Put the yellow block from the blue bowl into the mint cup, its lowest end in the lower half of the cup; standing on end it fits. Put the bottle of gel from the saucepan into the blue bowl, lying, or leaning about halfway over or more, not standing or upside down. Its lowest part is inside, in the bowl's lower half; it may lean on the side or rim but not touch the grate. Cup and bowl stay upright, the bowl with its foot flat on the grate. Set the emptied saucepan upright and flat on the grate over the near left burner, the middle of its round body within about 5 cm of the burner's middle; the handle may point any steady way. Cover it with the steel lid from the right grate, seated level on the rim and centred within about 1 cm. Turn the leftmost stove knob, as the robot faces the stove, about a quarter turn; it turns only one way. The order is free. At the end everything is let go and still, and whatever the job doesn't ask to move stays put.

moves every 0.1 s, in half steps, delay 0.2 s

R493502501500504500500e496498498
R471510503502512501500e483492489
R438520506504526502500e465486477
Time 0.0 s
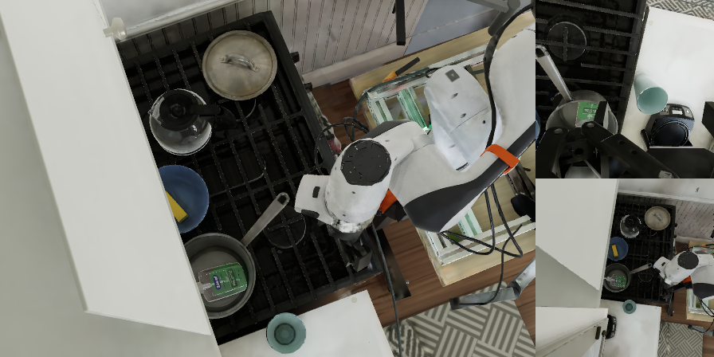C576 R530812294497598481551485415088e631751374

R396534513505542503500e440476464
R358550520507556504500e414470448
R325566528508568502500e389468435
R302580536509576505500e366470427
R289596545509582505500e348478424
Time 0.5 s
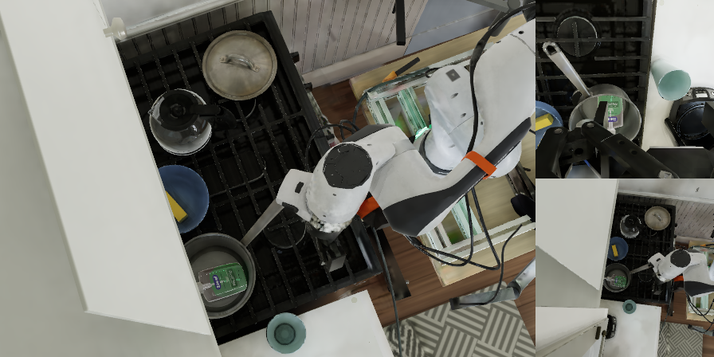C576 R515818297491598485528488405088e622748369

R282610553508584506500e334488424
R285624561507586508500e328502428
R293632567506584510500e327514434
R308638573505580512500e329528442
R325640575502574513500e338538451
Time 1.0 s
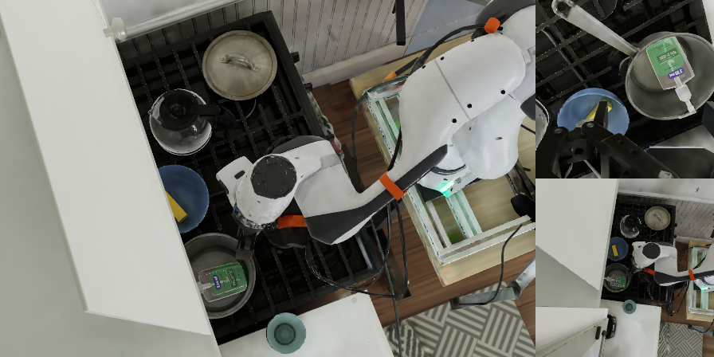C576 R479839308481598496477492403088e598746358

R346634573502568513500e351546460
R369624569501558512500e369550470
R392606559499548511500e390548478
R415584546499538511500e413542486
R439554531500526509500e439530491
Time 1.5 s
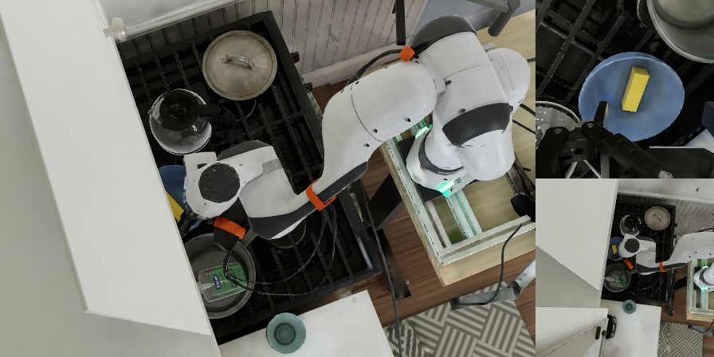C576 R453865323476597507441491420088e574752351

R460524515499516506500e466518496
R474504507500510504500
R483492502501506503500
R486490504
R491492504
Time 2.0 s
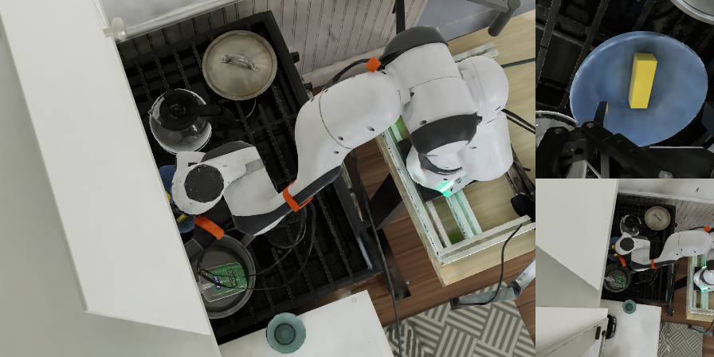C576 R447873326474596509433488427088e565756350

R493494505
R495496504
R497500505
R498500504
R500502504
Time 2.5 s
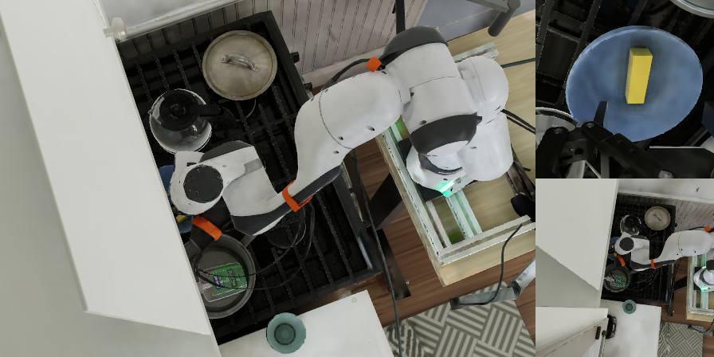C576 R446872326473596509432488428088e565757350

hold
hold
hold
hold
hold
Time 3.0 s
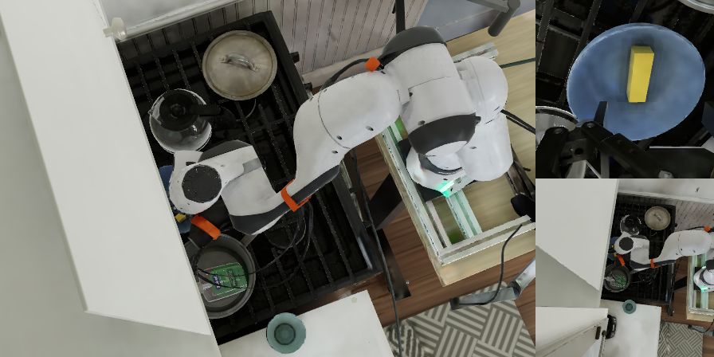C576 R446872327473596510432488428088e564757350

R499524493493502496460
R497548489487504491460
R494576486483506489460
R490594484481504488466
R488602485486502493476
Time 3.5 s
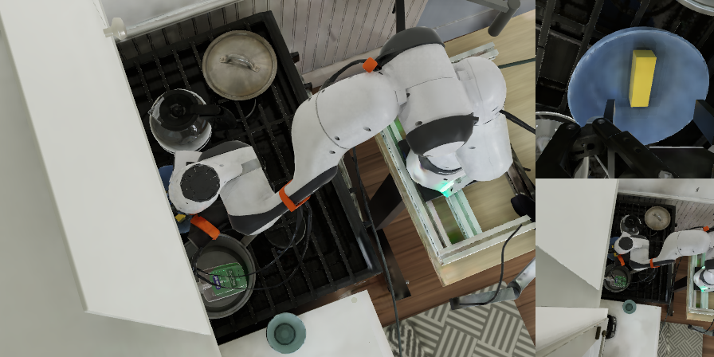C576 R446876327477597508429489430065e562759349

R485602485488500496485
R486588488491498500495
R486572488492498503500
R488542489494496503500
R488518489493498505500
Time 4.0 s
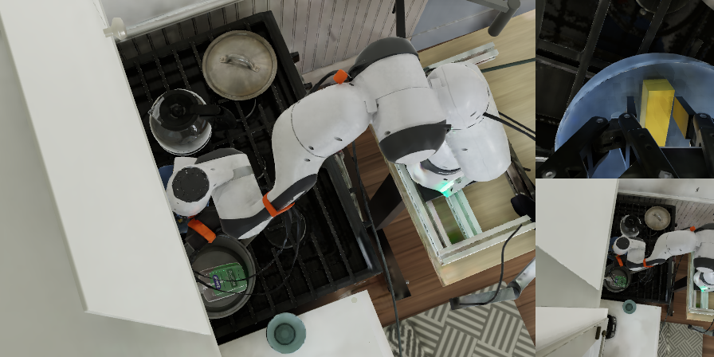C576 R447893326482598505427490432041e554764348

R489502490493498505500
R491496491493498505500
R493496492494498503460
R495498493494498503460
R497500494496498503462
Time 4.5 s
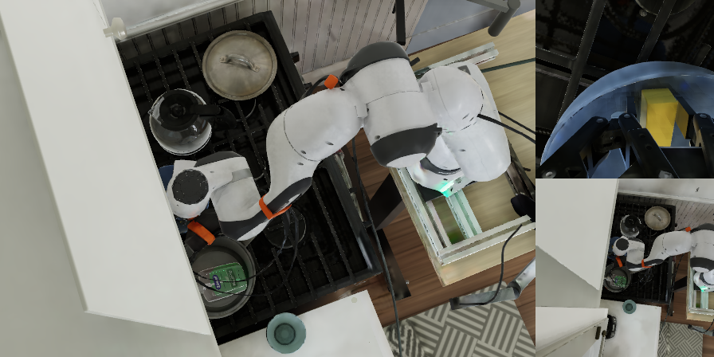C576 R446897326482598504428489432040e551767348

R499502497496498503471
R503476499499498502473
R504448500500498500473
R509402496499498497473
R515362492
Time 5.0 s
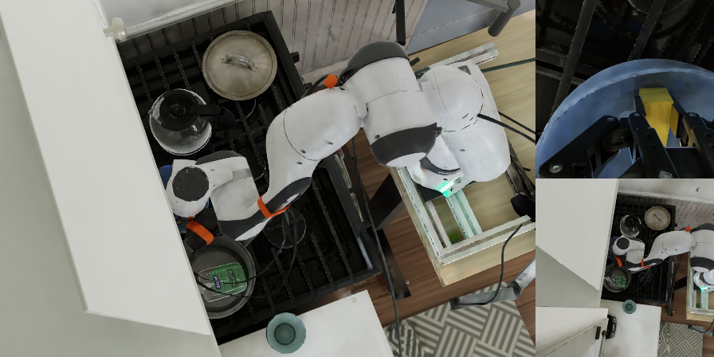C576 R444896325480598501429486431027e552766348

R541346470498494490490
R565348449498490483490
R586366427496486478490
R594384416495484475490
R596396412495482475490
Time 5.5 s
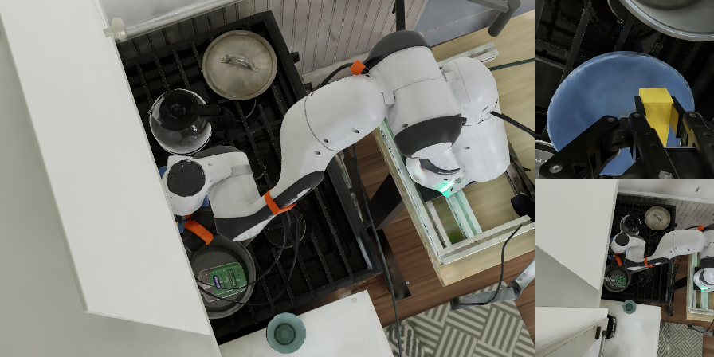C576 R448873317484599497431487428027e561759350

R596402412495482475490
R591406417497482476490
R586410419497484476490
R578424428498486478490
R570438435498486478490
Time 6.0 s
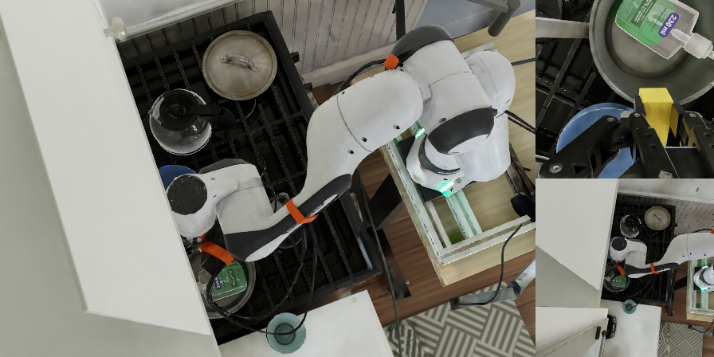C576 R462857300497600491438491422027e570754349

R568456439498486478490
R567468441497484476490
R567484438497484476490
R565494437495484475490
R561508435495484475490
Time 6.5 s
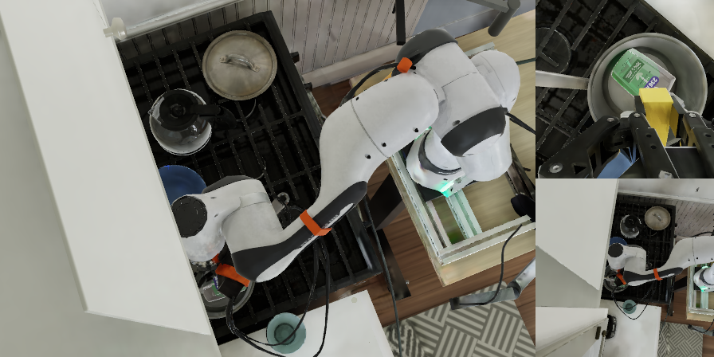C576 R475848286510599487446495416027e572753347

R559518434496482473490
R558524433498482474490
R556524432498482474490
R538516454500488479490
R535512460499488481490
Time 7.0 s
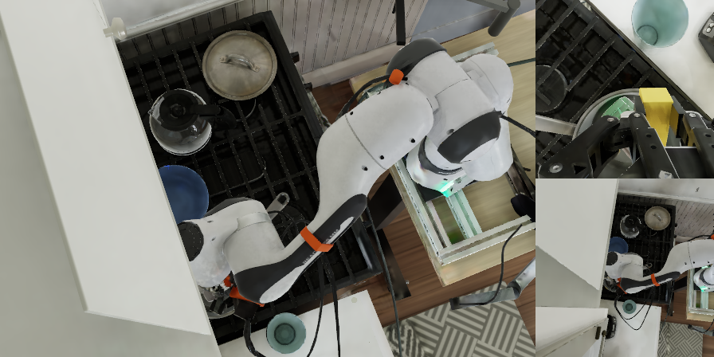C576 R488851272527595484457497410027e569755344

R532510465500490482490
R534508466500490482490
R526504475503492486490
R523504478502494488490
R521502482504494488490
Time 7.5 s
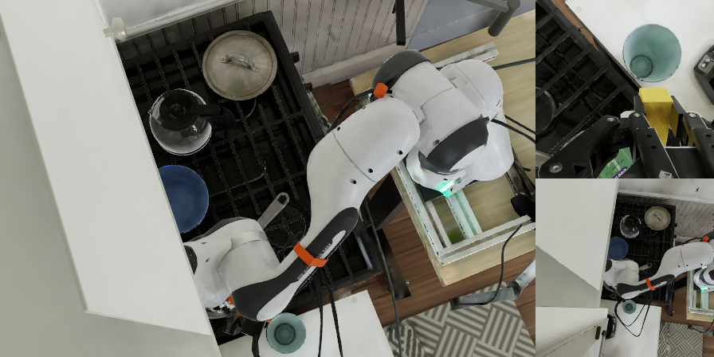C576 R494855264536592483463497407027e564759341

R520500483504494488490
R519500485503496490490
R518500487503496490490
R517500489505496491490
R516500490505496491490
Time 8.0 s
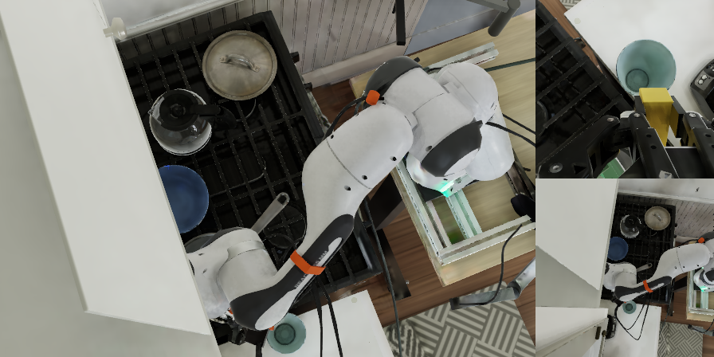C576 R496856260540590483466497406027e562760340

R515500492505496491490
R512498495505498494490
R509498500505498494490
R507496504507500495490
R506494505507500495490
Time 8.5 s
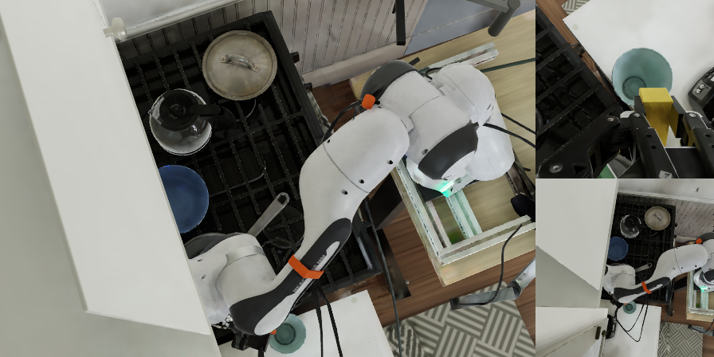C576 R498857258543589483469497405027e561761339

R506494505507500495490
R506494505506500497490
R503496504506502497490
R500498504505502498490
hold
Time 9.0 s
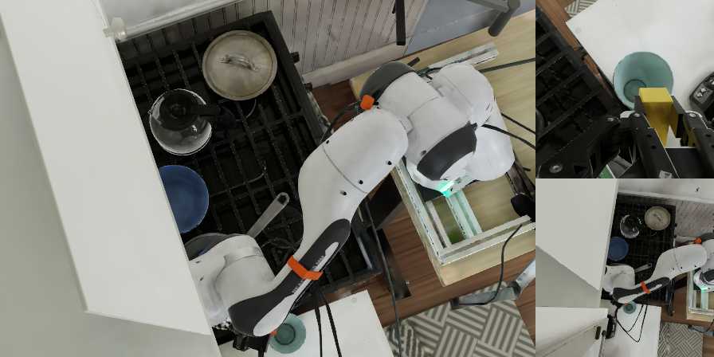C576 R499856258544588484470498405027e560762339

hold
hold
hold
hold
hold
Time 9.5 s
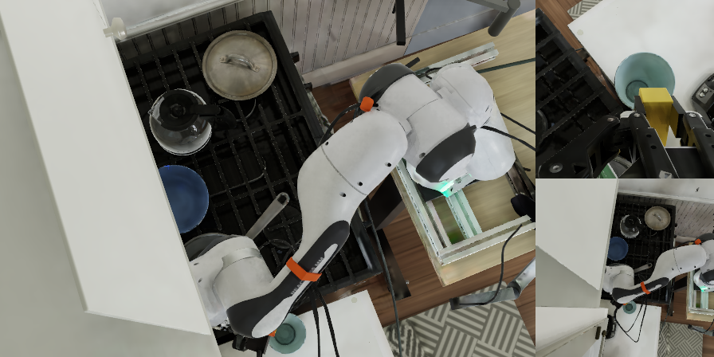C576 R499856258545588485468500405027e560762338

R513504498498500495490
R524506492496500486490
R543510482492500473490
R556514471486500461490
R562518465482500457490
R561522462479500455490
R545540470479500462490
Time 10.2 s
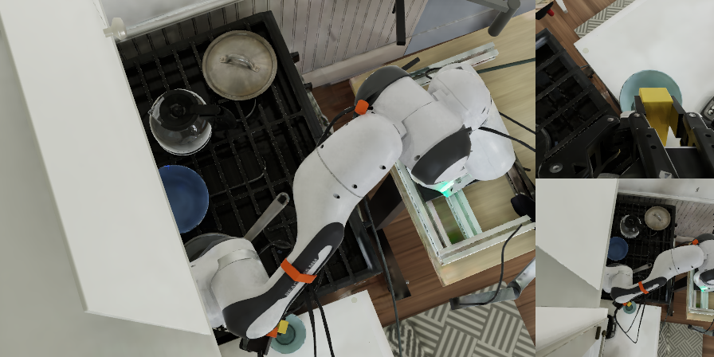C576 R505858257555582484469503405027e558764337

R531554476482502470490
R516566483485502481490
R507572486488502489490
R500572487488502496490
R497570485489502499490
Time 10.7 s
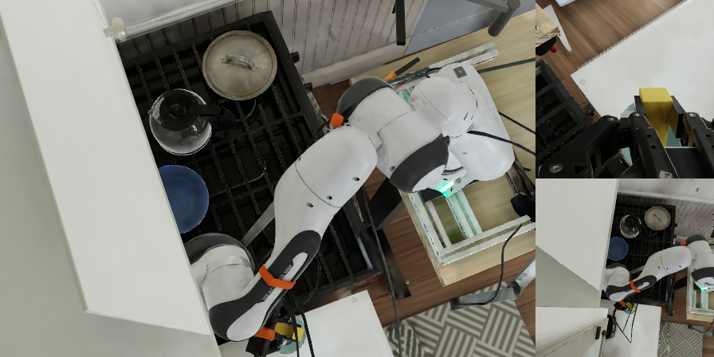C576 R513868254570569481469505405027e551771335

R497558485488502501490
R496548486490502502490
R495530488492502503490
R497514489491502504490
R495504488491502504490
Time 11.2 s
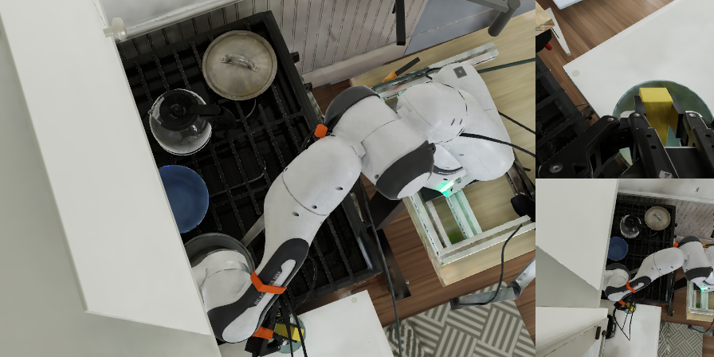C576 R514881254572566480469504405027e546776334

R495500488491502504490
R496500491493502505514
R496500491494502503508
R499500493494502503508
hold
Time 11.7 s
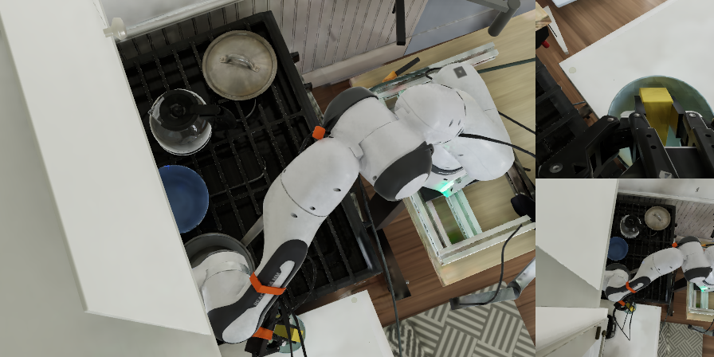C576 R513881253571567479469503405030e546777334

R501474503
R500448509497500501500
R481420528496494512500
R464396547495488522500
R455402564497482532500
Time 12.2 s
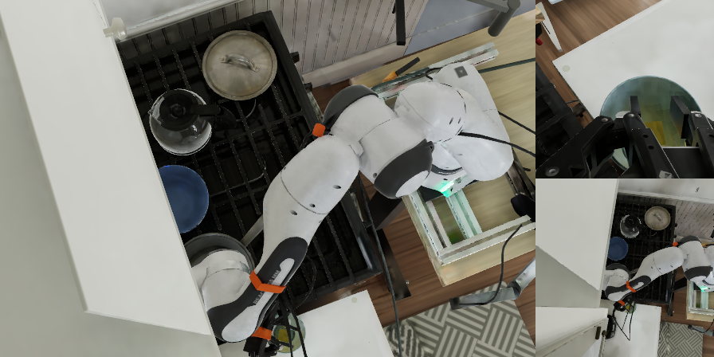C576 R511878252569568476469498405034e547775335

R452418574499480536500
R455450578500476538510
R455476578499476540510
R452496574497476544515
R450504573496476546508
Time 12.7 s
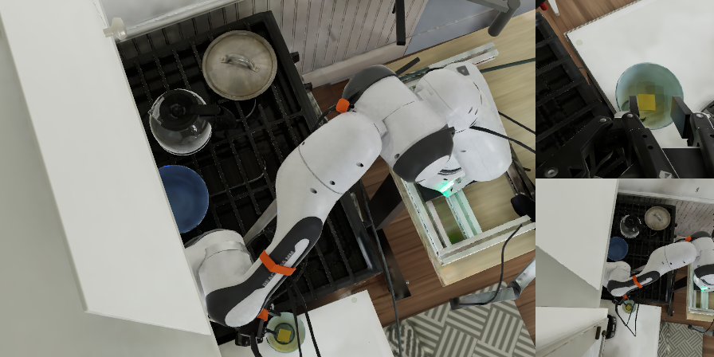C576 R501864260557579478479488403041e554767340

R450504573496476546514
R452500574495476547507
R452498574495476547513
R452496574497476548507
R452496574497476548515
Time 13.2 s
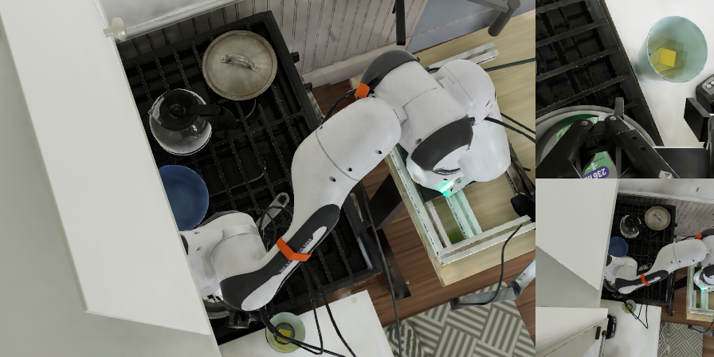C576 R490865270536591479497479402060e561760344

R454494571498476546511
R471494555500482534507
R476494550500484530509
R477494544499486527507
R476496542499486527507
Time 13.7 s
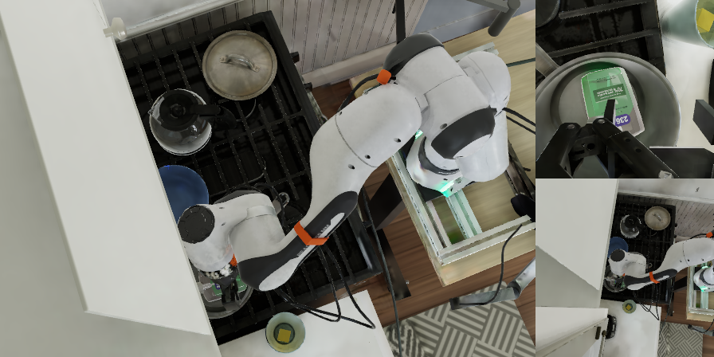C576 R480865280512597478516476404075e569755347

R480496539501488523500
R484494535501490519506
R487492529501490516506
R487492525501490514505
R488492523501492514500
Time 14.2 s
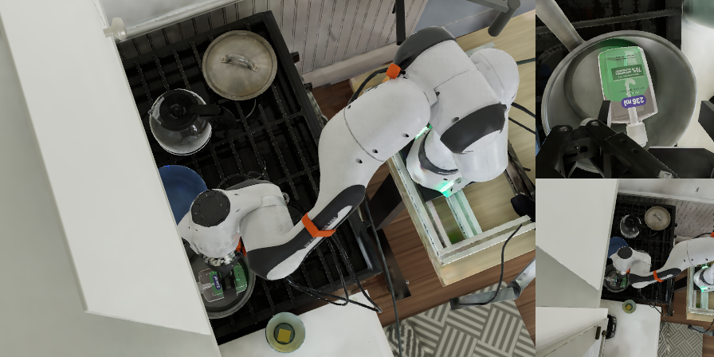C576 R475865285501597476525477406088e572753349

R488492523500492513500
R489492521501492512500
R493492517500494509500
R499492511502496505500
R501492507
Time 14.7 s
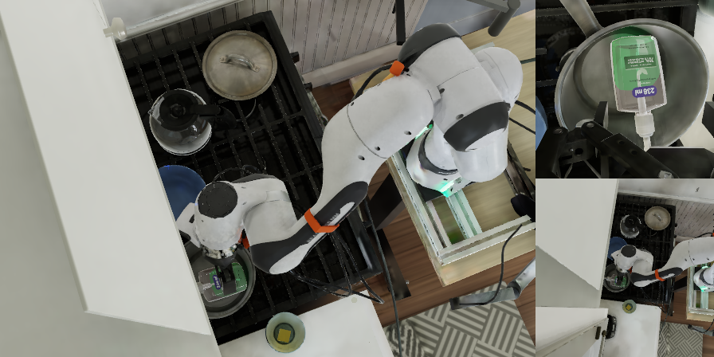C576 R472865288495597476530478407088e574752350

R503492504
R503492504
R503494504
R501496503
hold
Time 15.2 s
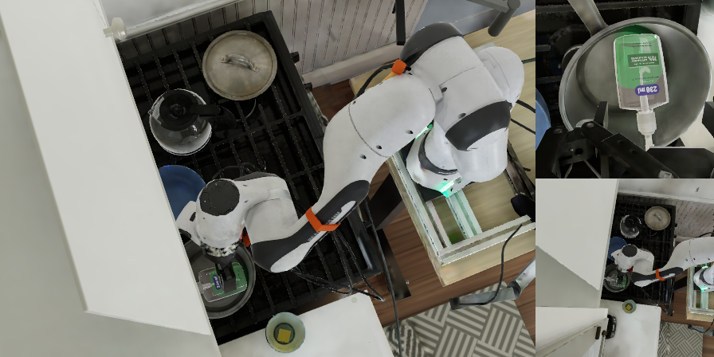C576 R472864289494597476531479407088e575752350

hold
hold
hold
hold
hold
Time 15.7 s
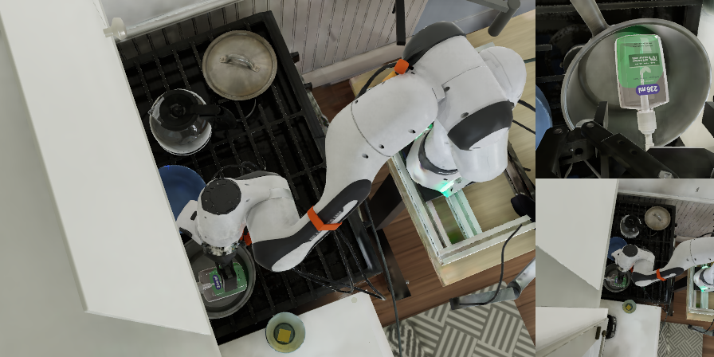C576 R473864289493597476531479407088e575752350

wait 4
R495520493502498492500
R489538487504496484500
R485562481507494479500
R478580473506494476500
R480590469504496480500
R483596468502498483500
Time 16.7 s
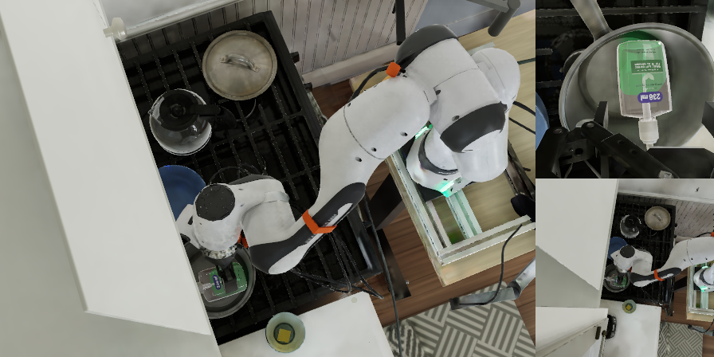C576 R473870288499598479534480408088e570754349

R489594469502500488500
R490590472502500492500
R489574474
R490562477
R489538483
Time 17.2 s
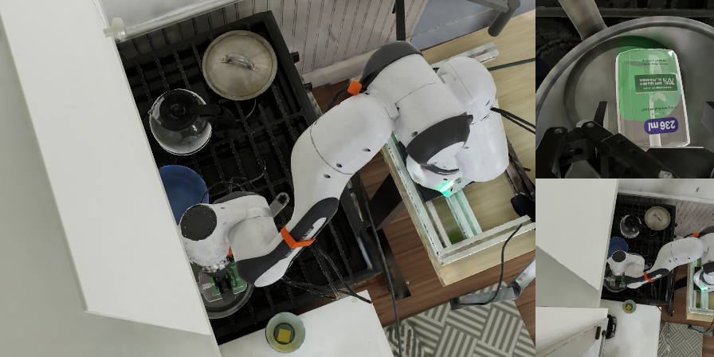C576 R473887285507598481535480408088e559761346

R486520488
R487506491
R486500493
R489502492498504499460
R490504493498504499460
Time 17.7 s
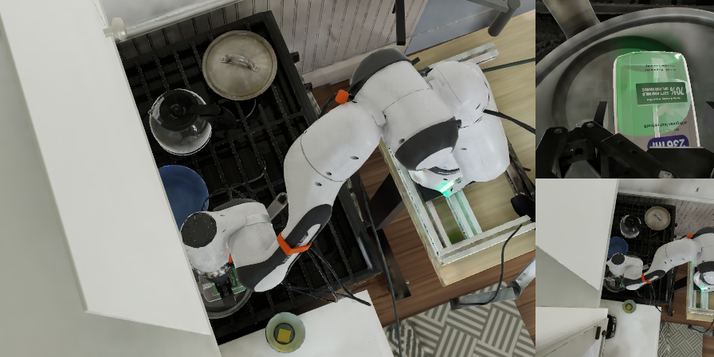C576 R473891283507598481535480409088e556764344

R492506494498504499460
R494506495500502500460
R496506495500502500460
R496506495500500500460
R495478497498500499460
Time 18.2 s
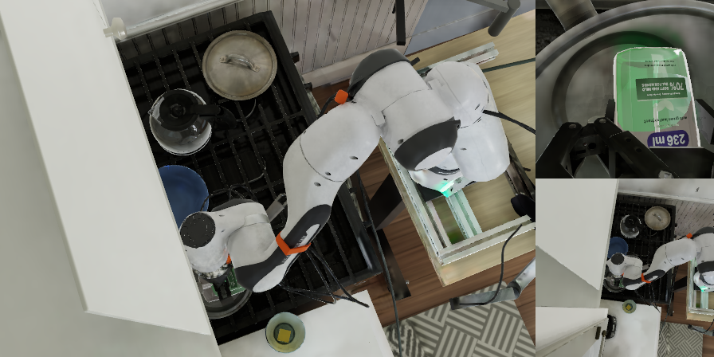C576 R472891283507598481534479408073e555764344

R494450499
R495404502
R497362505
R501328512
R509360514
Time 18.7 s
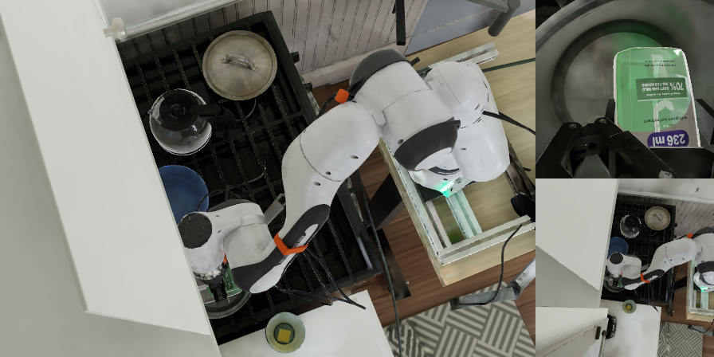C576 R469887282506598480534479408073e556763345

R513358518
R506386537501504494490
R494400554500506491490
R481436574500510491490
R476468584500512491490
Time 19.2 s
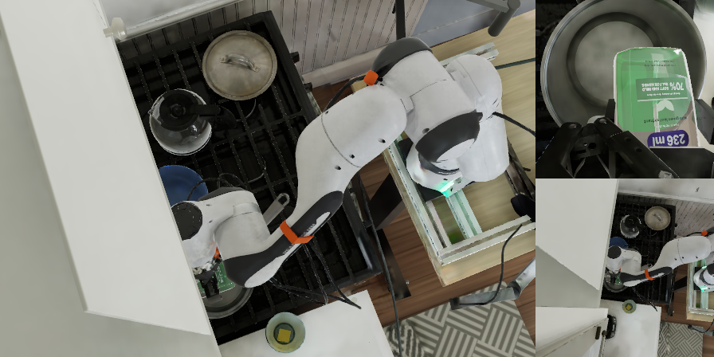C576 R466863283505598481533480408073e563758347

R473494585501512489490
R474506584499512488490
R471512577499510488490
R467514575498510490490
R465514574498510490490
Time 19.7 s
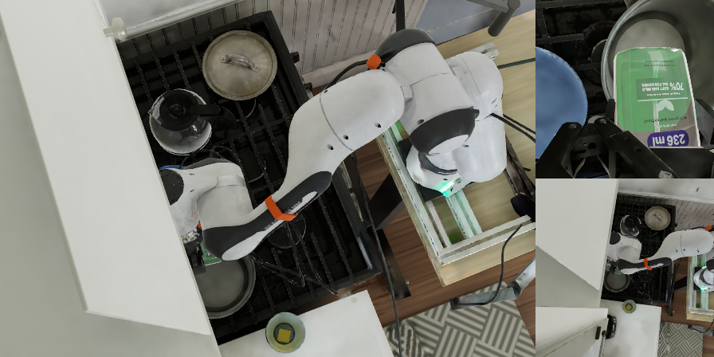C576 R458861300506598483522482404073e562758350

R464512576498508490490
R464510576498508490490
R464510576498508490490
R477502553499504493490
R479502548499502493490
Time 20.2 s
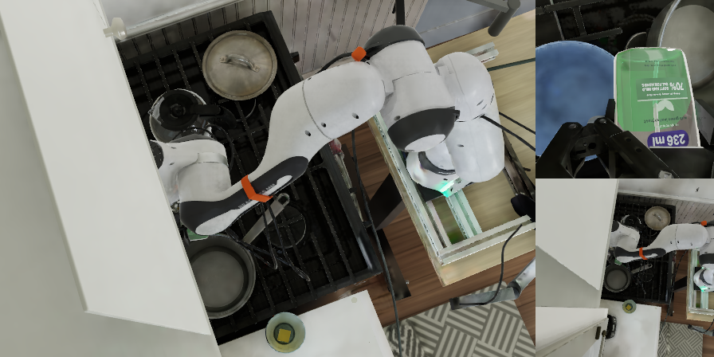C576 R451866314508598483513482403073e556762353

R482500543499502493490
R482498543499502493490
R489494535499500493490
R489494533498500495490
R492492528498500495490
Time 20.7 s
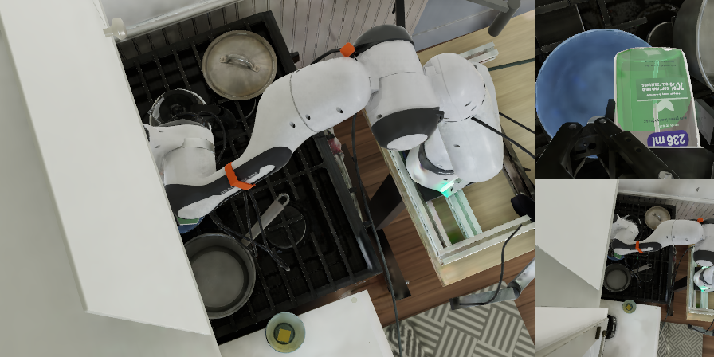C576 R445869323510598484507483402073e552765355

R495492527498500495490
R497490523498500495490
R500490522498498495490
R500490522498498495490
R500490522498498495490
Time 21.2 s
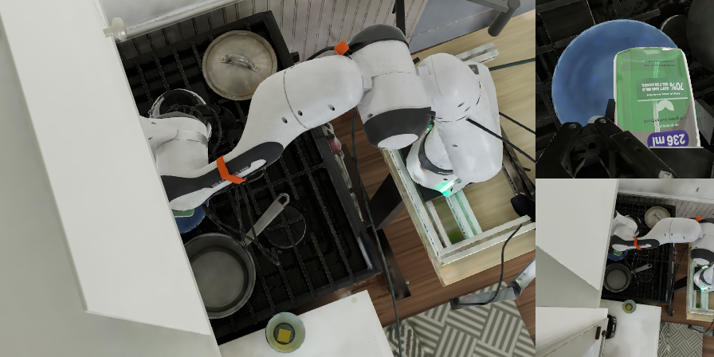C576 R443870327510598484505483402073e549767356

R500490521498498495490
R503488515498498495490
R506486510497498496490
R508486506497496496490
R509484505497496496490
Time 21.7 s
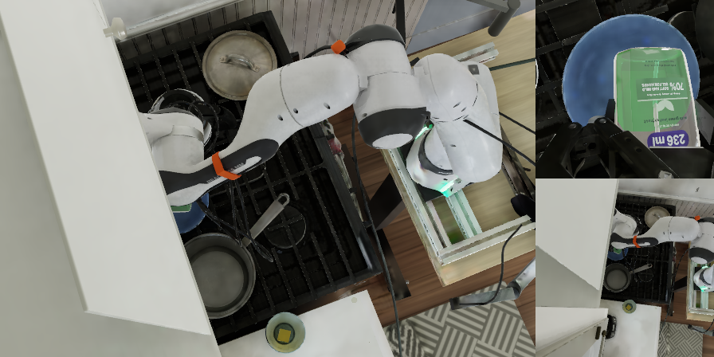C576 R441871330510598484504483401073e548768356

R509484505497496496490
R507486504
R506488501
R505492498
R505496498
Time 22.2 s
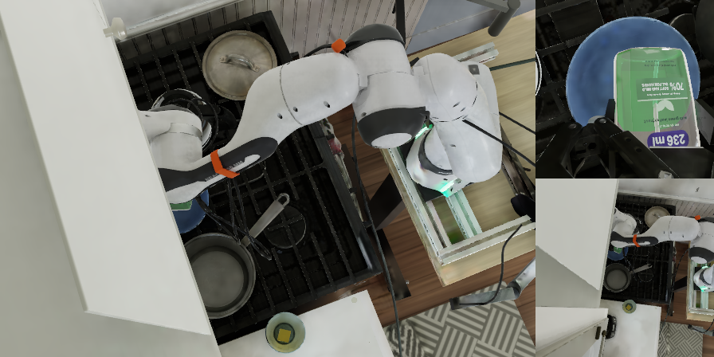C576 R442870331512598484504483402073e548768357

R504498497
R504498497
R504498497
R503498499
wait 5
R504500500
R504502500
R504502500
hold
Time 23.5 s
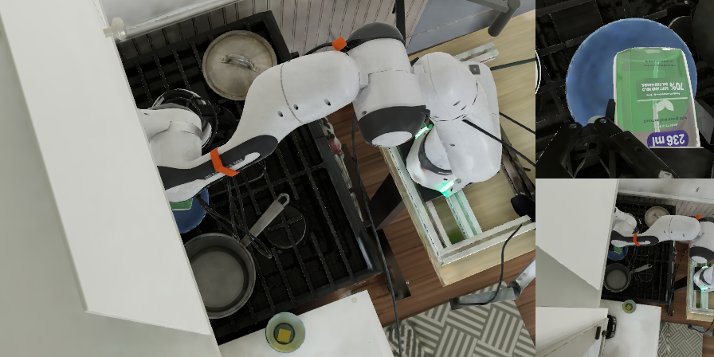C576 R442869331512598483505482402073e548768357

hold
hold
hold
hold
hold
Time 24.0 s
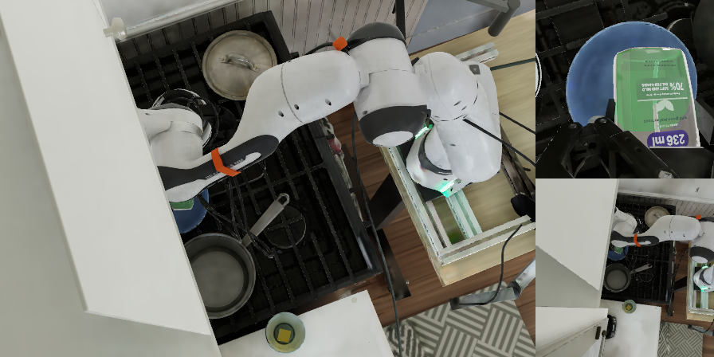C576 R443869331513598483505482402073e548768357

R497524501
R497546501
R496570500
R489588499
R488600498
R483604498
R483590498
R481574497
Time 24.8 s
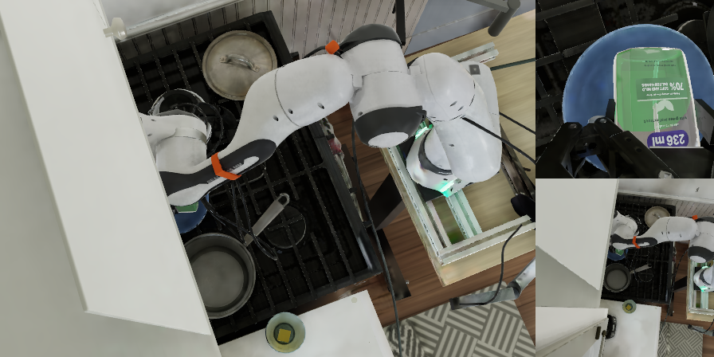C576 R445880331513598483504482402073e546770357

R481548497
R481528497
R484514496498498504515
R484510496498498504515
R486510497499498502515
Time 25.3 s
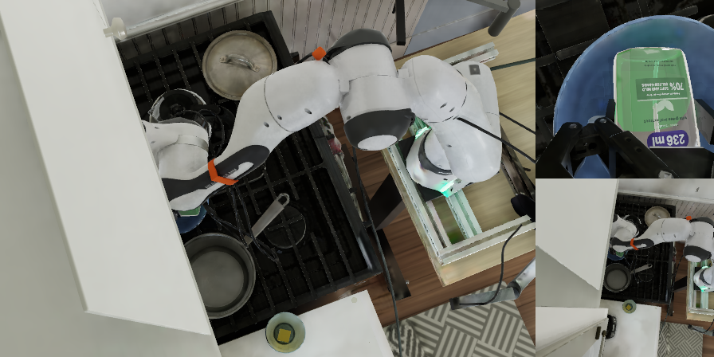C576 R444890331513598483504482402073e543774357

R488510496500500500509
R493480496
R496450495
R522410484499506502500
R553378472499512502500
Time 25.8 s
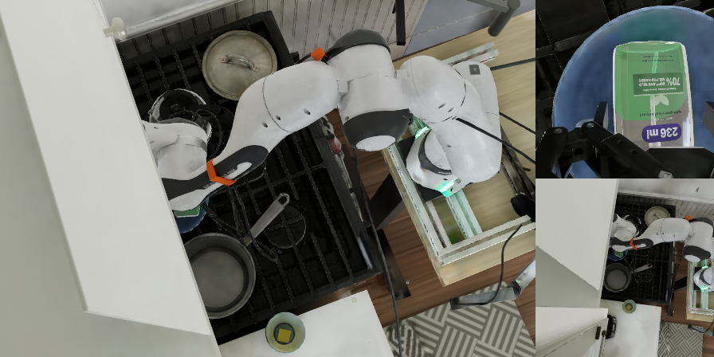C576 R442889331511598482505482402088e544773357

R596366455496520503500
R597396465500518500500
R620406461500522500500
R623426463499526502500
R625436460498528504500
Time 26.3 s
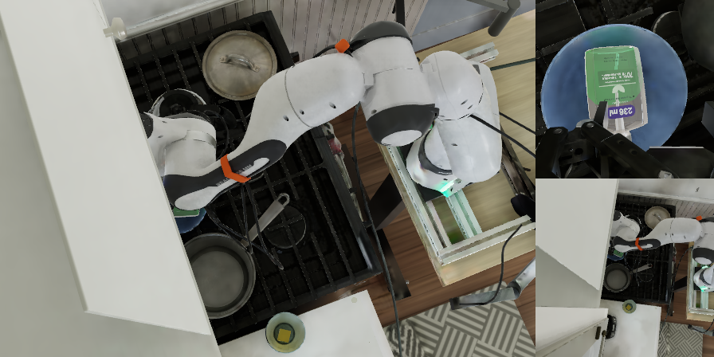C576 R447870324506597479499479402088e554763356

R619452463499528506483
R609468469501526507483
R595480478502524505485
R575490487501520503495
R563498492501518503479
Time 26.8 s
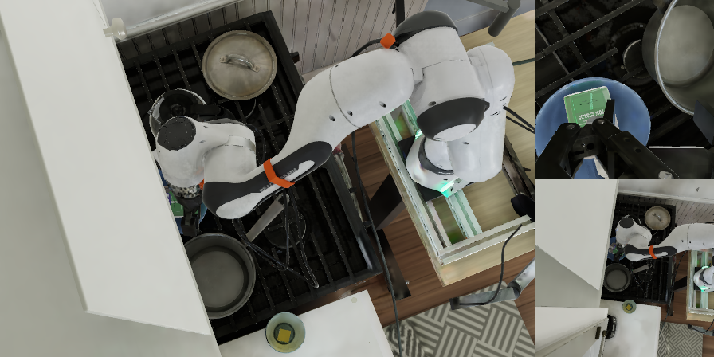C576 R462862316500597476486476404071e570753355

R553502494501516503479
R549504492501514503482
R546504490501512503492
R544500489501512503500
R541500490501512503500
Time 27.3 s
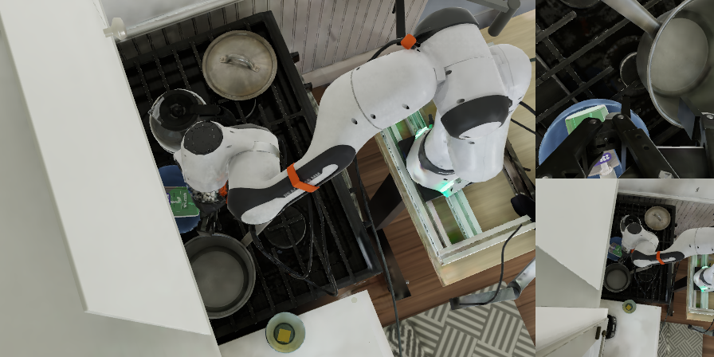C576 R468862314497597475480475405050e577750355

R540498492501512503500
R540498492499510502500
R534498495499508502500
R530496498500506500500
R525496500502506501500
